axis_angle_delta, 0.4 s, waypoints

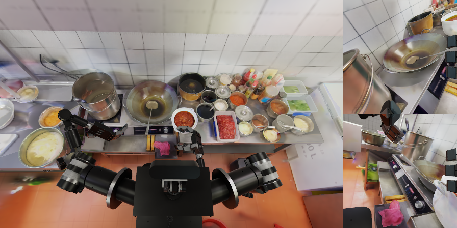R 283 -52 200, -6 90 -43, -81 20 54, 114, tips -112 -40 144, -161 -174 131, -136 -195 131, -109 -214 123. L 417 445 187, 92 0 -38, 0 -100 -1, 114, tips -112 41 144, -161 174 130, -136 197 130, -109 216 122. Camera -123 23 1367, 47 -2 -88, 0 -100 2

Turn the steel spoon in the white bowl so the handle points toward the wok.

right position: 0.4 1.9 0.1; rotation: -0.02 0.00 1.00 4.2; thumb: 0.0 0.0 0.0; index: 0.1 0.1 0.0; middle: 0.0 0.0 0.0; ring: 0.0 0.0 0.0
left position: 0.0 0.0 0.0; rotation: -0.65 0.50 0.57 0.1; thumb: 0.0 0.0 0.0; index: 0.0 0.0 0.0; middle: 0.0 -0.1 0.0; ring: 0.0 -0.1 0.0
